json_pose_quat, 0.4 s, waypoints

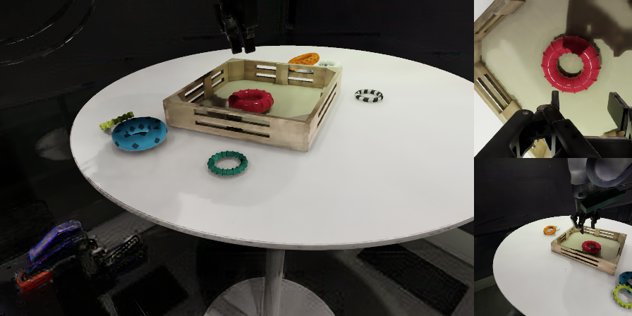R 621 185 121, 2 -25 -97, 21 95 -24, 52. Camera 171 -331 291, 54 65 -54, 76 -65 -4
{"arm": {"position": [0.621, 0.185, 0.121], "rotation": [0.024, 0.104, 0.987, -0.123], "gripper": 0.052}}

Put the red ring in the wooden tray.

{"done": true}
